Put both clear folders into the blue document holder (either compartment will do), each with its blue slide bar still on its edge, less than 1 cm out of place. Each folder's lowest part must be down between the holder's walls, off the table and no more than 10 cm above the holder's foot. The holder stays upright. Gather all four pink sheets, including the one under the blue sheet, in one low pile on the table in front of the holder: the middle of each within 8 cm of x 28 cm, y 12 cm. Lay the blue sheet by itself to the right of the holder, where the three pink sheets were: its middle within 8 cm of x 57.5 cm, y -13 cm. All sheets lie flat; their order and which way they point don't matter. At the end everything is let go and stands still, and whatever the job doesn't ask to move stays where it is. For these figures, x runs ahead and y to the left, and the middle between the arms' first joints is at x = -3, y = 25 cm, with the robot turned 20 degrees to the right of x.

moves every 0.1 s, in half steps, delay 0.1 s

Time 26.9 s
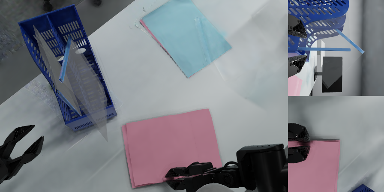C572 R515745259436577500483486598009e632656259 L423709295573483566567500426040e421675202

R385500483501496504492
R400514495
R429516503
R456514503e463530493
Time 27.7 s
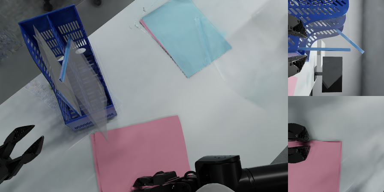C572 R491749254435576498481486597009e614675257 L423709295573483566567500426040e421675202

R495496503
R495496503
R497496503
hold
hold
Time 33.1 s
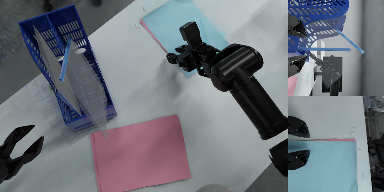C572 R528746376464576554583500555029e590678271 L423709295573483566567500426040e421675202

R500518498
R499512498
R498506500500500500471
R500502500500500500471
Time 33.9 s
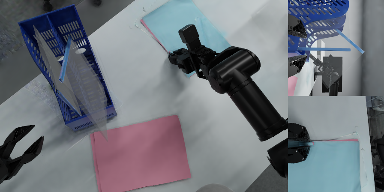C572 R528750376465577554584500555009e589678271 L423709295573483566567500426040e421675202

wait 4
R504484484496500507492
R508470469490498514492
R523460444489496518492
R527454420489496520492
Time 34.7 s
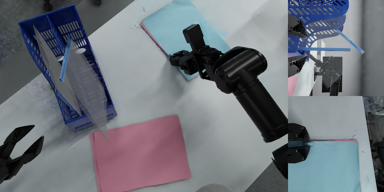C572 R528746370459576549582508556009e594679268 L423709295573483566567500426040e421675202

R531472394491492512492
R532484384494490507492
R532496376497486503492
R534500376500484502492e563498407
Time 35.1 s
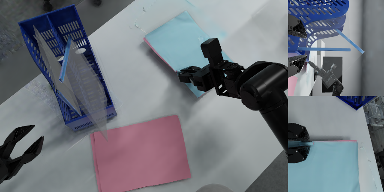C572 R533740349449575542578519560009e607680254 L423709295573483566567500426040e421675202

R534504376498480500492e564486411
R532504374498478500492
R533502378500474498492
R534506375499470498492
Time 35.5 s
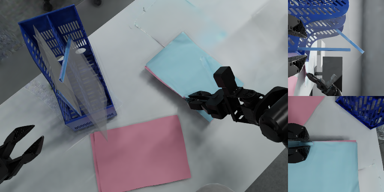C572 R538739328443574535569520570009e620677239 L423709295573483566567500426040e421675202

R532506376499466498492
R531504378499464498492
R527504387499462498492
R522504396499462498492e540442479
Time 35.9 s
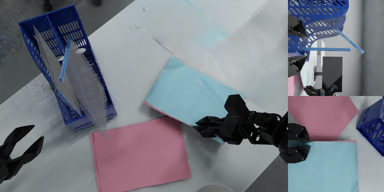C572 R544739300436574519547519586009e636662228 L423709295573483566567500426040e421675202

R515502411499462498492e529452493
R508500420499462498492
R500498434500462498492
R493500438498462500492
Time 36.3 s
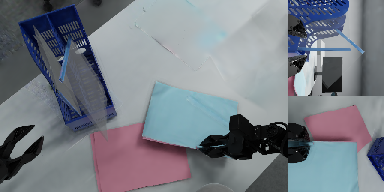C572 R546739283434575500522519596009e642652229 L423709295573483566567500426040e421675202

R485500447498462500492
R478500457500462498492
R461498467502462500492
R447498472502462500492
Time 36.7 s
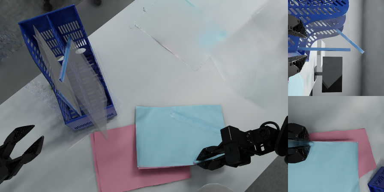C572 R542739272437575481494520598009e642651237 L423709295573483566567500426040e421675202

R423508478508464502492
R402518481513466505492
R404524480518476509492
R417530485522488510492
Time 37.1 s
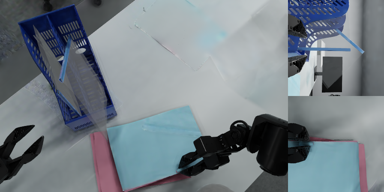C572 R529742267442576471472515595009e635660245 L423709295573483566567500426040e421675202

R442526483515492506492
R456520485511494505492
R478510498508498502514e486518490
R495502497500500500510
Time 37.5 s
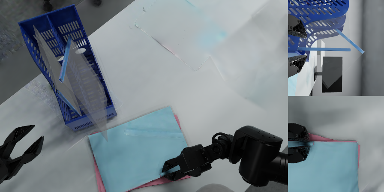C572 R515747265440577477465500594010e628669245 L423709295573483566567500426040e421675202

R500500500500500500507
hold
hold
hold
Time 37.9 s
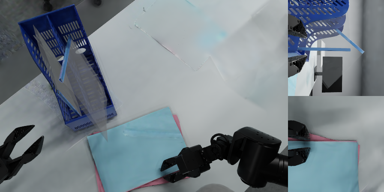C572 R515747265440577478465500594017e627670244 L423709295573483566567500426040e421675202

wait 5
R500500500
R500498500
R500498500500500500483
R500498500500500500483
R502500500500500500490
R502500500500500500494
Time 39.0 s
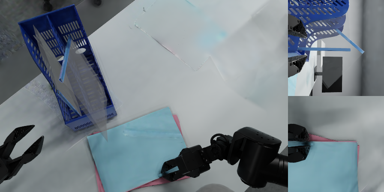C572 R515747264440577478465500594007e627670244 L423709295573483566567500426040e421675202

R501500502500500500494
R501500502500500500494
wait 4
R517490504500502500506
R536482511
R572486527500506500500
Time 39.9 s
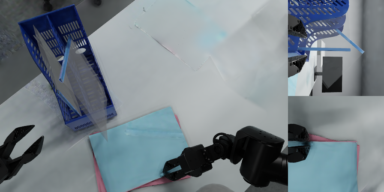C572 R516746265439576477465500594007e628668244 L423709295573483566567500426040e421675202

R600492538500508500500
R609502557501518496500
R600506571501528496500
R569506569500534498500e522468479
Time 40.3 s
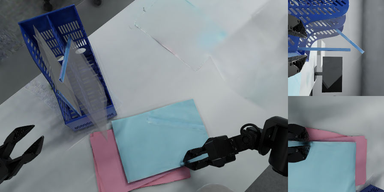C572 R533743273437576482472500596007e639654244 L423709295573483566567500426040e421675202

R544506569499538498500e508496469
R511502563498538500500
R493500566500538498500
R471496565501536502500
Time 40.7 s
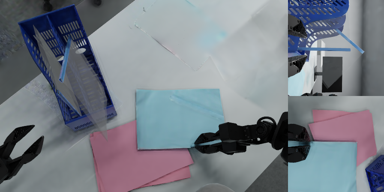C572 R543745289437577501502501600007e641653239 L423709295573483566567500426040e421675202

R459492570501536502500
R448494573501536502500
R435490576503536503500
R426490580501536502500e411592508
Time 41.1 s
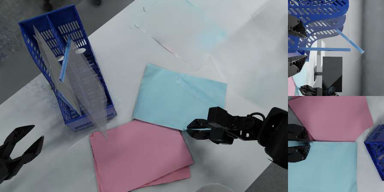C572 R536745304440578519529500596007e632665238 L423709295573483566567500426040e421675202

R416488586501536504500e393592516
R408488594503534505500
R408492594501532502500
R408490592501530502500
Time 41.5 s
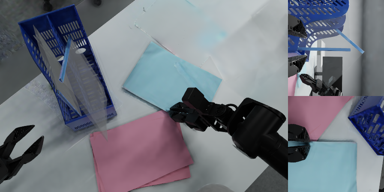C572 R523745319445577532551500586006e615680241 L423709295573483566567500426040e421675202

R408490592501526502500
R410492593501524502500
R410492593502522500500
R413496591500516500500
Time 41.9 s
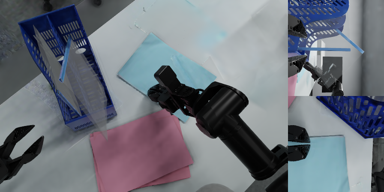C572 R504745340454577544569500572003e586688252 L423709295573483566567500426040e421675202

R413494591500514500514
R426504586502510500500
R430514573501506502500
R460522550499504498494e463462555
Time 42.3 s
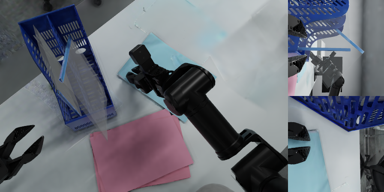C572 R488746358457576549575500566014e566683264 L423709295573483566567500426040e421675202

R472518530499500498491e484468546
R493508519502500499494
R499502504
R498500500
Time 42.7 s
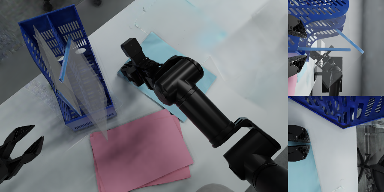C572 R483749363458576549576500565004e561678271 L423709295573483566567500426040e421675202

R500500500
hold
R498500500
hold
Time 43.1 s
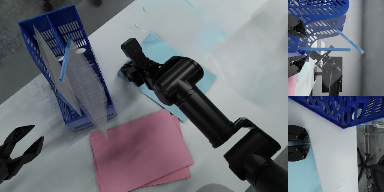C572 R483749363458576549576500565003e562678270 L423709295573483566567500426040e421675202

R506478491500498500500
R513454483
R543462451500486500515
R566482418500474500515e622524473
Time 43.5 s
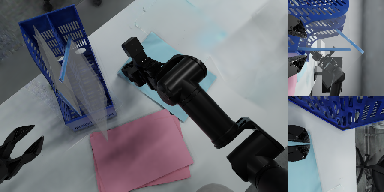C572 R485743360456576548574501567005e567680269 L423709295573483566567500426040e421675202

R586508406500474498522e635518464
R576512406500476498516
R551518430498486500510
R532520457498494500500
